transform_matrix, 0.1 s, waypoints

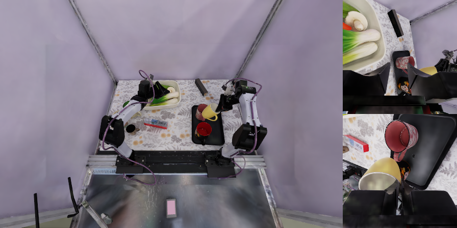R 292 -284 216, 30 45 -84, 10 -89 -44, 6. L 425 60 242, 69 -64 -34, -18 -60 78, 41. Camera -181 11 972, 51 1 -86, 1 -100 -1
right matrix: 0.949 0.099 0.298 0.292 -0.047 -0.894 0.446 -0.284 0.310 -0.438 -0.844 0.216; gripper: 0.006
left matrix: 0.704 -0.179 0.687 0.425 0.473 -0.603 -0.642 0.060 0.529 0.777 -0.340 0.242; gripper: 0.041

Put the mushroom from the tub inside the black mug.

right matrix: 0.967 0.026 0.254 0.283 -0.077 -0.919 0.387 -0.315 0.243 -0.394 -0.886 0.206; gripper: 0.000
left matrix: 0.698 -0.211 0.684 0.445 0.285 -0.795 -0.536 0.060 0.657 0.569 -0.495 0.192
